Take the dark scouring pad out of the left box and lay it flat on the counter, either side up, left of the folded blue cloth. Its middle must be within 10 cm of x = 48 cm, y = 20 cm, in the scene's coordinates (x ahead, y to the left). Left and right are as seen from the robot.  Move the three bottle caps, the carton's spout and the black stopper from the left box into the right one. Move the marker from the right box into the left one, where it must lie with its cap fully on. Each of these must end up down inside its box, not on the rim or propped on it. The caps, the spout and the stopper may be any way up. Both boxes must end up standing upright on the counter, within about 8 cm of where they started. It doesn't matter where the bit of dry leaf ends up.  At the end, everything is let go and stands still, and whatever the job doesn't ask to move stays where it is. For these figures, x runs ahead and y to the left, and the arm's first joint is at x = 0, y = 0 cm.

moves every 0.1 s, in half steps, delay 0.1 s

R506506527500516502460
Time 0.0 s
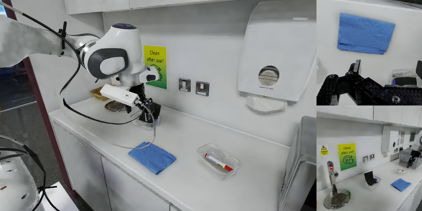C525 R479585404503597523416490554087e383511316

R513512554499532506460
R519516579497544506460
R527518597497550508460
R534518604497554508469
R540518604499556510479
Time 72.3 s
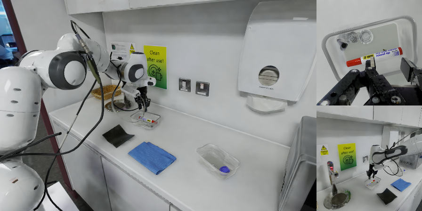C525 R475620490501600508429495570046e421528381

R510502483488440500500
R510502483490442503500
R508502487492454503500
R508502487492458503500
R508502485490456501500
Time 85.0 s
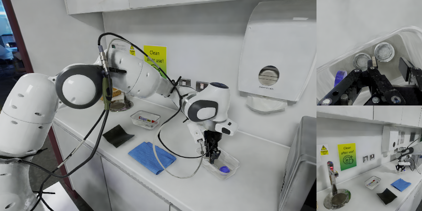C525 R555638400500600500492500600041e447534364

R494500497
R496500497
hold
hold
hold
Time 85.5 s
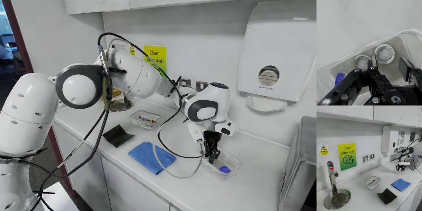C525 R554638400499600499492501600041e447534364

R500462500
R500426500500498498500
R493398507498488498500
R483382510496480497500
R464398523495472495478
R448422537491466495478
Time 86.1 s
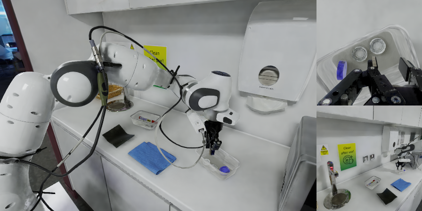C525 R554625403499600501489499599039e445532363

R435456550489466494481
R428482557489466494490
R424498556490468497500
R422502552491470495500
R424502550493472495500
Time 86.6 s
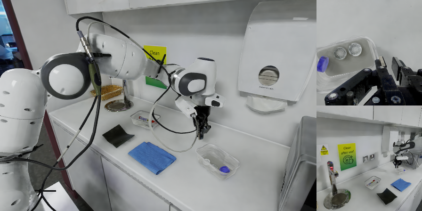C525 R544618416500600497472502596018e438528365

R426500550493472493500
R430500553493472491500
R432502553493470489500
R434502555495472489500
R434504555495472489500
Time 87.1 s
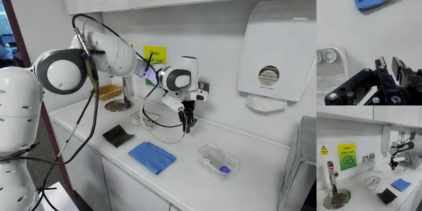C525 R531619429500600494458505591018e433525367

R434502555495472489500
R436502556495472489500
R436502556495472489500
R436502556495472489500
R438502556495474489500
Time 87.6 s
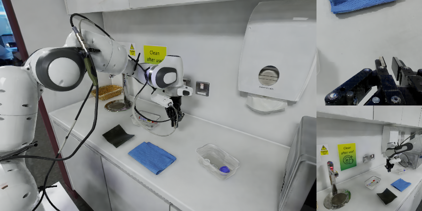C525 R519619441502600492447508584018e429525370

R437502558495474489500
R439502558497474490500
R439502560497474490500
R441502561498474488500
R443504563496474487500
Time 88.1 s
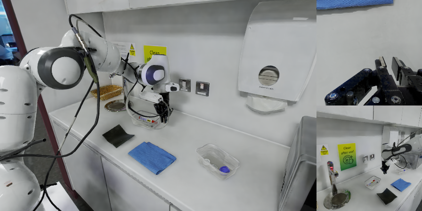C525 R505620455505599491434510575018e425525373

R445504565496474487500
R446504567497474490500
R469504548497480490500
R475506547497482490500
R480506544497484490500
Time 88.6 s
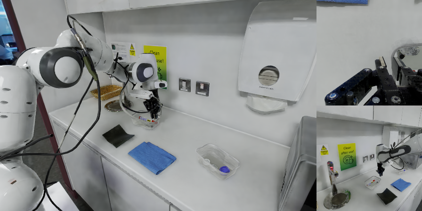C525 R493620466508599490425512565018e422525376

R478506545497484492500
R485506534497486492500
R490504531497486492500
R492504525497488492500
R493502523497488492500
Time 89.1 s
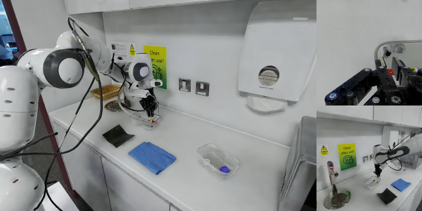C525 R488621472510599491422514561018e421526378

R493502523497488494500
R493502521495488493500
R493504519495490493500
R494504517495490493500
R494502515495490493500
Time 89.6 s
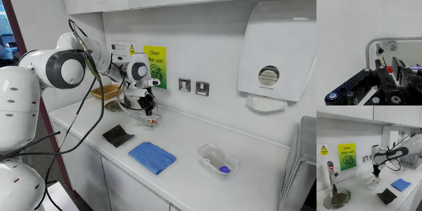C525 R485621476511599491420514558018e421527380

R498502512495490493500
R501500506497492494500
R504500503497492494500
R506500501497492494500
R506500501497492494500
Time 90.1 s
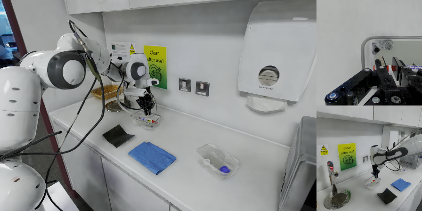C525 R484621478511599491419514557018e420528381

R506500501497492494500
R504500503497494494500
hold
hold
hold
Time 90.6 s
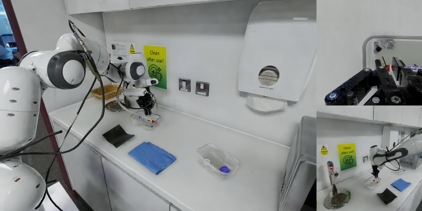C525 R484621478514598489418518554018e420528381

hold
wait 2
R503522492
R500542484
R500558482
R500562482
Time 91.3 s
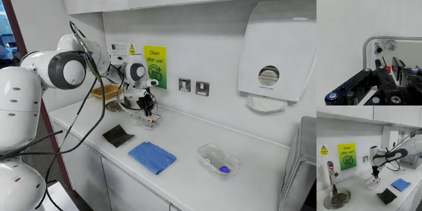C525 R485624477514598489418518554018e420529382

R500554484
R500536488
R499526490
R499522492
R501522492
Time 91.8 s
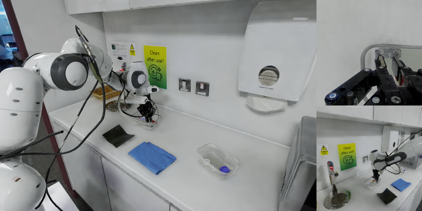C525 R485632475514598488417518553018e421530383

R501524492
R501524492
R501524492
R501522492
R501516492
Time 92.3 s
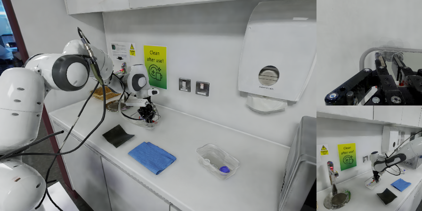C525 R486636475514598488417519553018e422530384

R501510494
R499508494
R499508494
R499508494
R499508494
R499508492
R497508492
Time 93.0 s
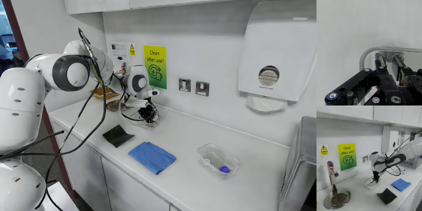C525 R486636475515598489417518553018e422531384

R495508491
R494508497500502502505
R494508503500502502505
R493508509500502502511
R490510517500502502507
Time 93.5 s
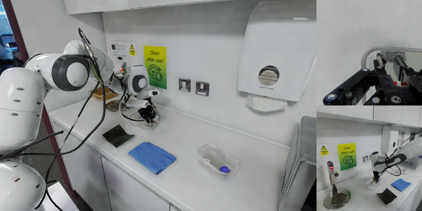C525 R487636475515598490417518553024e422530383

R489510523500502502512
R488512529500502502506
R487512535500502502513
R489514535500502502508
R490514529500502502513
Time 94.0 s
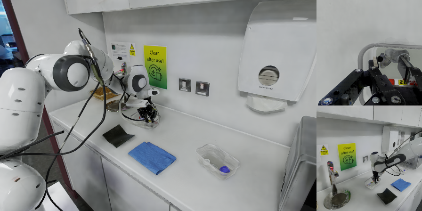C525 R486636477515598490417518553041e422531384

R489512523498504502506
R489512519498504502505
R488512514
R490512513
R490512511
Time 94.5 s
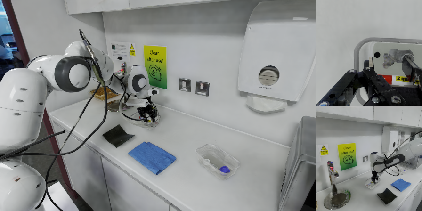C525 R486636479516598491417518553051e422532385

R490512511
R490512511
R490512511
R490512511
R490496511
R490480511
R486472514503516510500
R482464516509528519500
R475462517515536526500
R474460515518540531500
R475464509513530526500
R475470505507520519500
